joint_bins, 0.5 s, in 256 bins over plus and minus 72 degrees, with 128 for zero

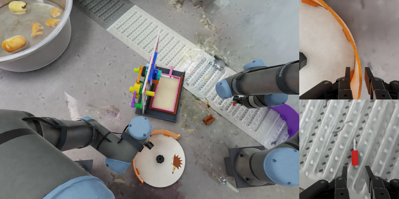R joints -70 -114 -134 -190 -80 220, 316 -454 72, 24 -10 -97, -37 -93 0, 28. L joints -128 -106 -151 -14 90 -171, 159 85 87, 0 0 -100, 75 66 0, 24. Camera 43 84 973, 34 -6 -94, -8 -100 3

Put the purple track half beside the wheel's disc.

128 128 128 128 128 128 83 128 152 132 100 128 128 67
